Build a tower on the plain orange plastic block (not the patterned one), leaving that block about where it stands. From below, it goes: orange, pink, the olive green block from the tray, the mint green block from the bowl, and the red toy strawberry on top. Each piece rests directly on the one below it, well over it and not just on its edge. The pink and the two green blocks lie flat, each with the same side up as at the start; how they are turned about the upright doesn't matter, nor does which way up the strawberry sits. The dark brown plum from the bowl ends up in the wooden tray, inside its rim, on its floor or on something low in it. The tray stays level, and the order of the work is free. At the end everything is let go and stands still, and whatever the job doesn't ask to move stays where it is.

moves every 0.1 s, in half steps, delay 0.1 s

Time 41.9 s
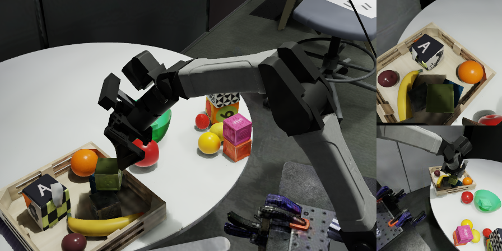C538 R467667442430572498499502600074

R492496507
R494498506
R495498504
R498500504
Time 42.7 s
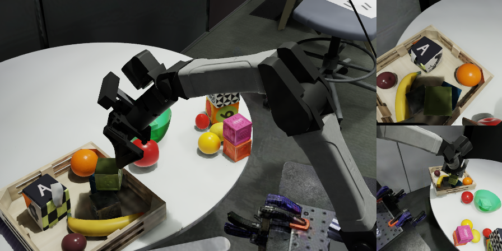C538 R466667443429571499498500600074

R480508496
R460514490
R454528489498504499500
R462538487497506496500
R469536481497506496500
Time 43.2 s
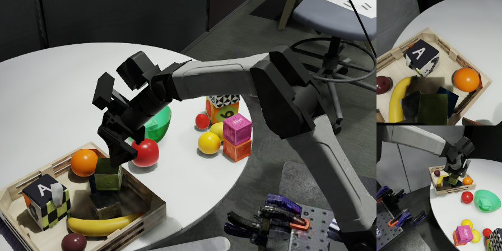C538 R461670444428570499498500600074

R476532485499506497500
R484526492501508498500
R488520496501508498500
R491516495501508498500
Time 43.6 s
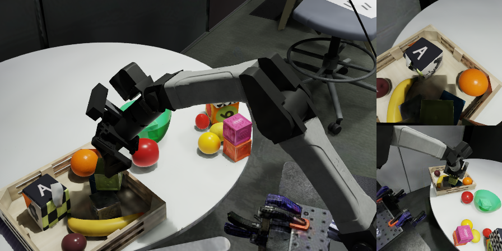C538 R458674444428569498498500600074

R496522491500508496500
R497528489498506495500
R498532487498506495500
R499536486497506494500
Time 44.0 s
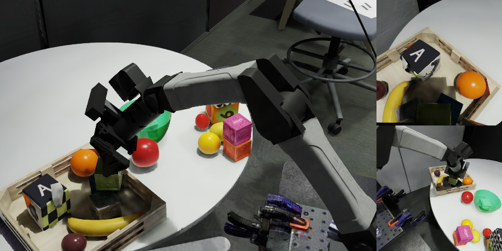C538 R457675445427569499498499600074

R501532485497506494500
R502526483497506494500
R505522482497506494500
R505522482497506492500
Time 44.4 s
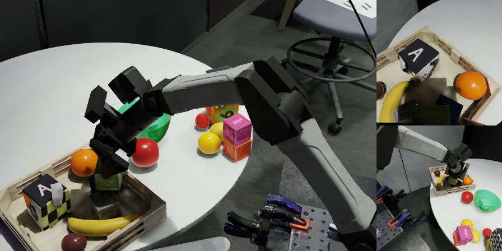C538 R456676445427568500499499600074

R508524481497506492500
R508524481496506491500
R508522481496504491500
R507512488497504494500
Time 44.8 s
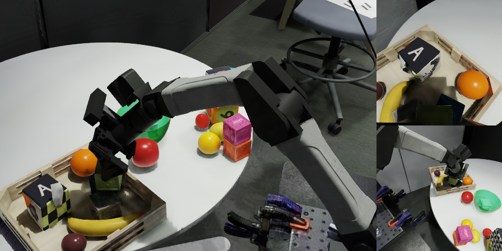C538 R456678443428569500500500600074

R507510495
R510508498497502496460
R507504499499500497460
R504502500500500500470
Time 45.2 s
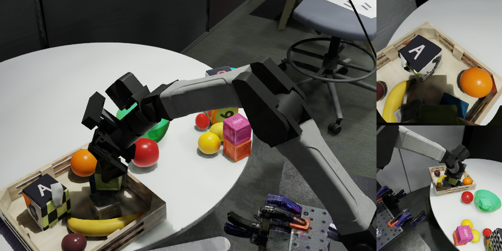C538 R457679442429570501501501600045

R504500502500500500486
R504500502500500500486
R504500500500500500486
hold
hold
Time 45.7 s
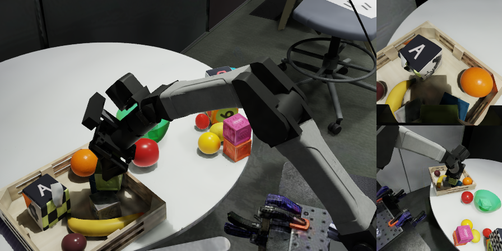C538 R457679442429570501501500600044

hold
hold
hold
R503496499
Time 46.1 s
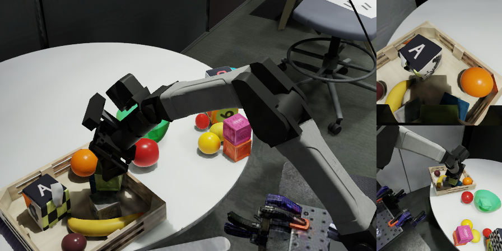C538 R457679442429570501501500600044

R503496499
R501496498
R501498498
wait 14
R501492498
R500484500502498501490
R500484500
R498486499
R497486501
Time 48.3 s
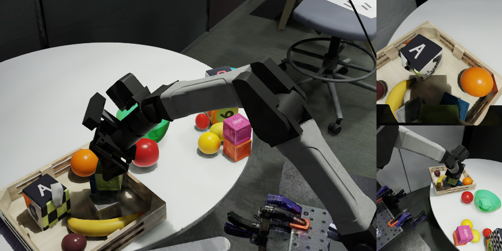C538 R457679442429570501501500600044

R497486501
R495468504504500505490
R493448505505500507490
R504422514506500510490
R512398524507500513490
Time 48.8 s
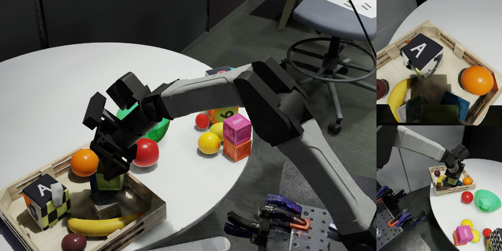C538 R459678441431573499501502600044

R527374539511502517490
R543358556513506518490
R555378567515516519490
R563412565512522515490
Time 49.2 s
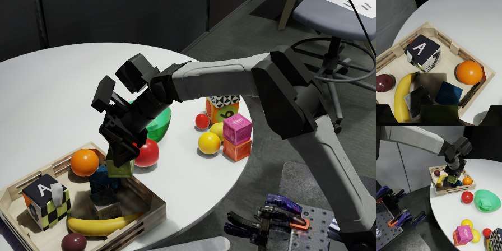C538 R467664446430572503506501600044

R568450556510524512490
R540474544507520508490
R539476550509524509490
R542464558511528513490
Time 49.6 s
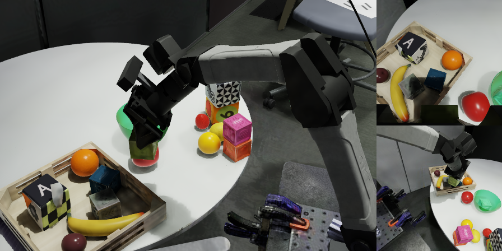C538 R479662450432573508515502599044

R556454566513534514490
R534446568517530516490
R532440576520530517490
R536444573520532517490
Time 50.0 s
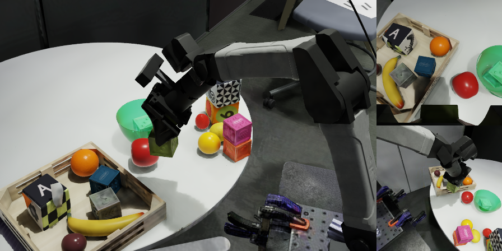C538 R490661454436575516527503596044

R551450574517534516490
R536452569517530516490
R538450574518530517490
R542452570519532515490
